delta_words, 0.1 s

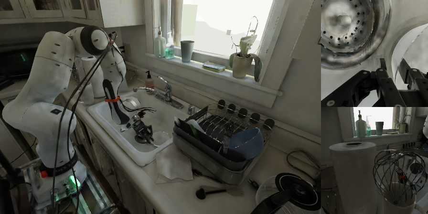R -69 740 749, 57 80 -19, 82 -56 13, 23. Camera 577, 0 54 84, 100 1 0

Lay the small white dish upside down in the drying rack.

R right 2 up 1 cw 1 close 22
